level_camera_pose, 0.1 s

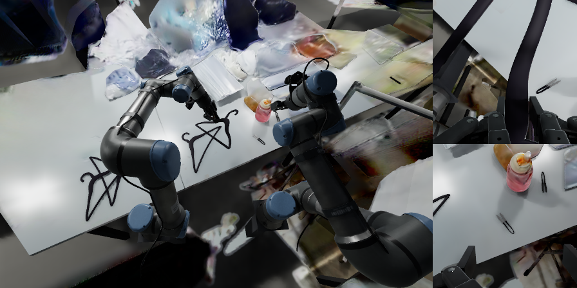R 299 655 585, -4 89 46, 100 0 8, 88. L -11 820 662, 48 84 -25, 23 15 96, 27. Camera 1086, -1 85 52, 100 1 0
R575664396496589546600500508088 L497705416548584475523515596027

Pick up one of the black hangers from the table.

L500700417552583479505521598000
